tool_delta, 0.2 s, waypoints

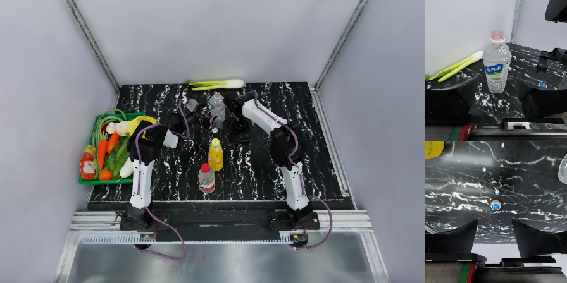R 127 887 552, -6 100 0, -11 -1 99, 87. L -34 840 668, 77 -12 63, 64 0 -77, 87. Camera 958, -2 86 51, 100 2 0

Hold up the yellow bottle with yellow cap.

R512492495493526511501 L500500500500500500501
